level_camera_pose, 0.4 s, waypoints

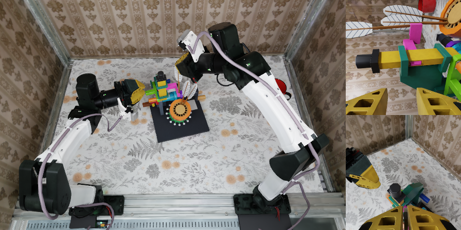R 5 573 510, -75 50 43, 51 2 86, 2. L -125 687 499, 90 15 42, -14 99 -6, 26. Camera 965, -2 87 50, 100 2 0
R501643377425550543551502586002 L469672375590515542486599494026

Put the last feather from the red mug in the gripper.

R502642377423548543550501587000 L469672375590515541487599494026
